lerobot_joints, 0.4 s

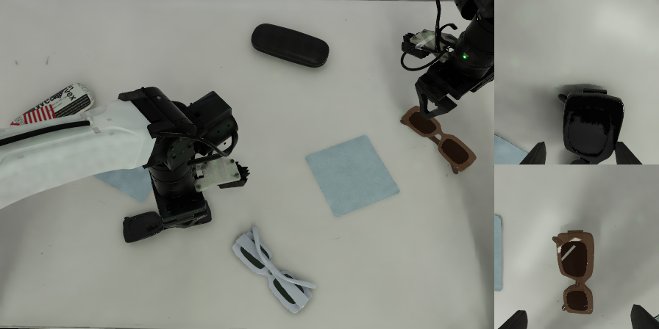R joints 9 129 115 -77 0 -28, 430 -335 101, -2 0 -100, 60 -80 -1, 79. L joints -48 123 92 -60 1 23, 264 102 41, -2 2 -100, -95 -32 2, 56. Camera 2 -2 712, 45 0 -89, 0 -100 0
{"right_j1.pos": 8.7, "right_j2.pos": 129.0, "right_j3.pos": 115.3, "right_j4.pos": -77.4, "right_j5.pos": -0.2, "right_j6.pos": -28.1, "right_grip.pos": 83, "left_j1.pos": -48.4, "left_j2.pos": 123.3, "left_j3.pos": 91.8, "left_j4.pos": -60.3, "left_j5.pos": 0.6, "left_j6.pos": 22.6, "left_grip.pos": 59}

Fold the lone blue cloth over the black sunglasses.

{"right_j1.pos": 8.7, "right_j2.pos": 129.0, "right_j3.pos": 115.3, "right_j4.pos": -77.4, "right_j5.pos": -0.2, "right_j6.pos": -28.1, "right_grip.pos": 84, "left_j1.pos": -49.2, "left_j2.pos": 121.5, "left_j3.pos": 90.4, "left_j4.pos": -59.6, "left_j5.pos": 0.4, "left_j6.pos": 23.1, "left_grip.pos": 73}
